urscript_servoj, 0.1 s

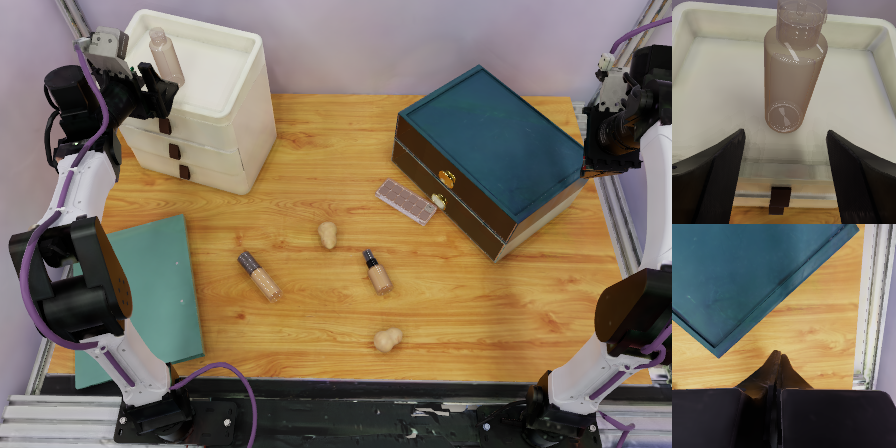R joints -11 97 108 -73 -4 -6, 363 -370 267, 48 -3 -88, -6 -100 0, 0. L joints 17 101 78 14 34 0, 534 365 282, 94 -30 -13, -29 -95 10, 63. Camera -155 30 960, 51 1 -86, 2 -100 0
servoj([-0.1937, 1.6969, 1.8883, -1.2699, -0.0679, -0.1128]) # right
rq_move(255) # right
servoj([0.2950, 1.7682, 1.3674, 0.2475, 0.5932, -0.0066]) # left
rq_move(67) # left

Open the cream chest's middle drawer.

servoj([0.3559, 1.6284, 1.2714, 0.1732, 0.6558, 0.0509]) # left
rq_move(62) # left
